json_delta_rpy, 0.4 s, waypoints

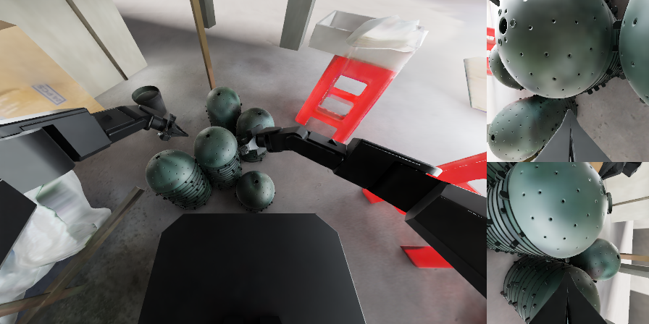R 586 20 317, 46 67 -58, 56 29 78, 0. L 640 287 289, 8 -71 -70, -48 59 -65, 0. Base. Camera 218 22 771, 50 0 -87, 0 -100 0

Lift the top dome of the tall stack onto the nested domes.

{"right": {"position": {"x": 1.5, "y": -0.6, "z": -14.3}, "rotation": {"roll": -0.1, "pitch": 0.0, "yaw": -0.2}}, "left": {"position": {"x": 1.7, "y": 3.7, "z": -18.0}, "rotation": {"roll": 0.1, "pitch": -0.1, "yaw": 0.4}}, "base": {"forward": -0.1, "left": 0.0, "turn_left": 0.0}}
